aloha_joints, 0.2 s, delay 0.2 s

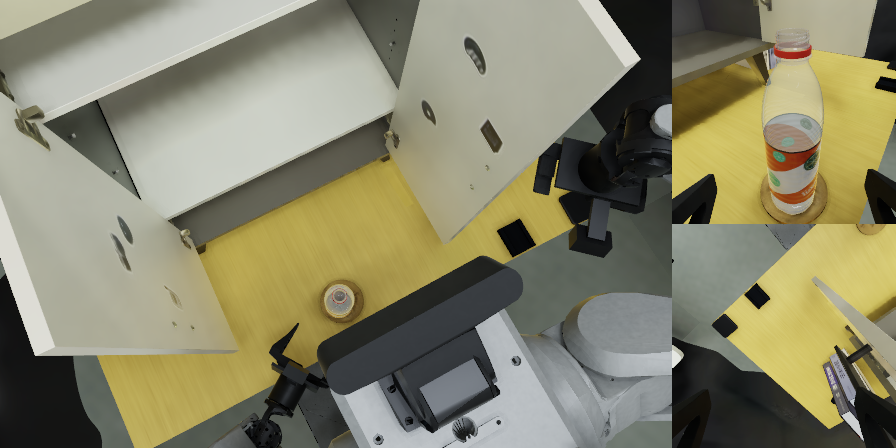R joints -47 -131 25 152 -34 14 78, 192 -319 593, 1 0 -100, 68 73 1, 89. L joints 10 69 -90 -118 19 -30 -22, 201 93 169, 54 -82 -18, -84 -55 -1, 89. Camera 159 69 1351, 19 -11 -98, -48 -88 0
[0.182, 1.200, -1.565, -2.060, 0.325, -0.523, -0.386, 0.99, -0.816, -2.281, 0.440, 2.661, -0.585, 0.243, 1.357, 0.99]

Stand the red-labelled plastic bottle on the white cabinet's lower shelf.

[0.185, 1.006, -1.545, -1.888, 0.314, -0.570, -0.425, 0.99, -0.816, -2.281, 0.440, 2.661, -0.585, 0.243, 1.357, 0.99]
